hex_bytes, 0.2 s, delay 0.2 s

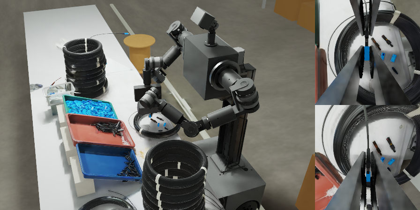R -55 1191 1686, 2 99 -11, 98 0 18, 8. L -44 1186 1633, -11 85 52, 98 1 19, 8. Camera 1274, 0 56 83, 100 0 0

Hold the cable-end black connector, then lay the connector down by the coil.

80C7FC801800800800FFF8078018107FE7F87FDFFF
